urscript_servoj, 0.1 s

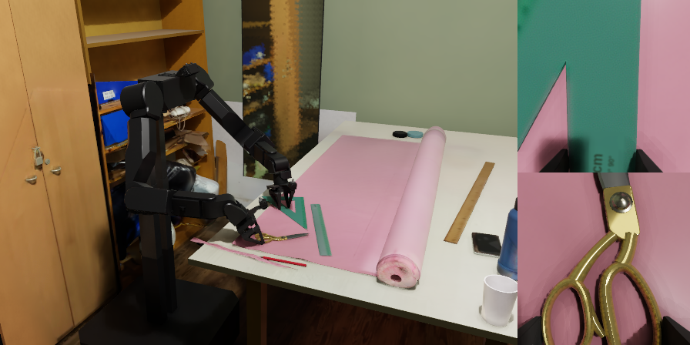R joints -15 26 6 -80 -28 30 54, 483 -269 16, 54 33 -77, 52 -85 0, 68. L joints 42 -12 -61 74 41 7 -73, 484 11 15, 20 -18 -96, -67 -74 0, 39. Camera 996 -1663 796, -33 88 -34, 94 35 0
servoj([-0.2553, 0.4558, 0.1039, -1.3899, -0.4952, 0.5295, 0.9397]) # right
rq_move(82) # right
servoj([0.7377, -0.2127, -1.0586, 1.2850, 0.7227, 0.1230, -1.2763]) # left
rq_move(155) # left

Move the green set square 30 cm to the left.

rq_move(188) # right
servoj([0.7356, -0.2117, -1.0578, 1.2916, 0.7277, 0.1205, -1.2794]) # left
rq_move(169) # left
